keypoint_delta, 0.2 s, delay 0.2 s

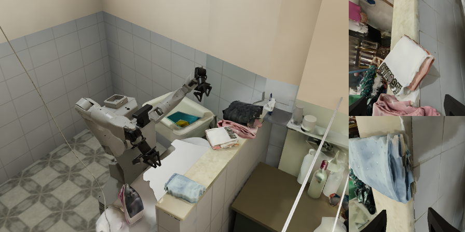R -93 1151 1214, 58 71 -40, -54 71 45, 40. L 195 1057 1762, 6 45 -89, -53 77 36, 75. Base. Camera 1572, 0 56 83, 100 0 0

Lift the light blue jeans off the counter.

R498512477510499511502504513 L500500500497503502502496499 B500500500
